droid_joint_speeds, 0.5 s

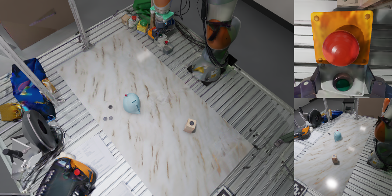R joints -81 24 0 -118 -1 39 9, 68 -400 44, 0 1 -100, -100 -5 0, 70. Camera 842 320 1121, -31 -33 -89, -76 65 2

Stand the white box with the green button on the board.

[0.00, -0.06, 0.00, 0.01, 0.00, 0.06, -0.01, 0.65]
